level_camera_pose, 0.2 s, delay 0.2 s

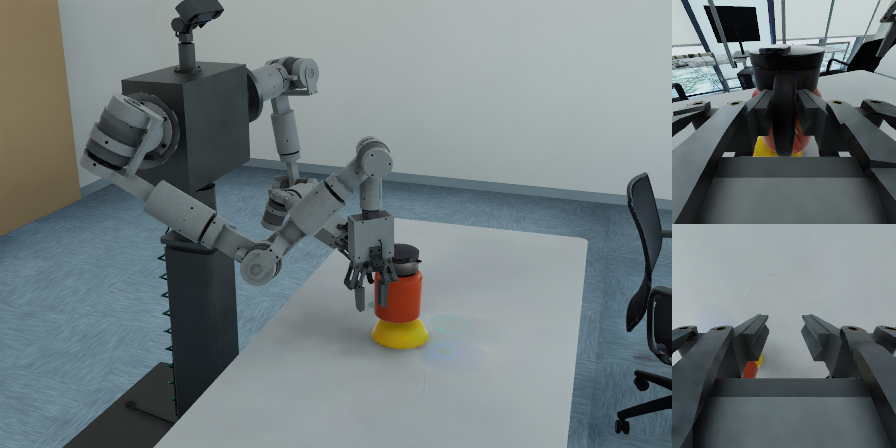R 77 745 1544, 2 100 4, -94 3 -33, 39. L 108 763 1834, 75 29 -60, -63 1 -78, 24. Camera 976, 0 34 94, 100 0 0
R519686636502600504406503467039 L527691708575529440437501422024

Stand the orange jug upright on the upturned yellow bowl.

R520686635502600504406503467041 L528691714577529444441501419000
